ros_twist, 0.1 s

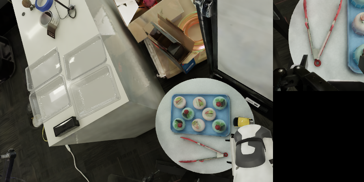R 373 -239 -260, -8 56 -83, 100 8 -4, 88. Camera 465 -190 717, 16 39 -91, 9 -92 -38

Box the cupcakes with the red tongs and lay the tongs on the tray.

twist: {linear: {x: -0.035, y: 0.032, z: -0.009}, angular: {x: 0.13, y: -0.03, z: -0.10}}
gripper: {position: 0.087}
